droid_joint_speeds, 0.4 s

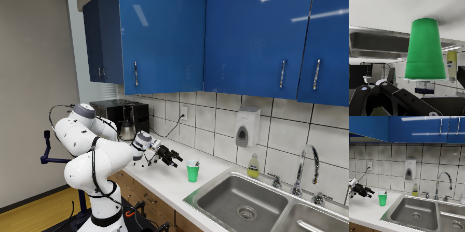R joints -80 -70 113 -123 3 134 102, 530 114 104, 33 -84 -44, 92 38 -4, 87. Camera -239 -634 675, 67 70 -23, 72 -69 0

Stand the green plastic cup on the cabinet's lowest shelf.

[-0.03, -0.05, 0.03, 0.01, 0.01, 0.02, 0.02, 0.00]
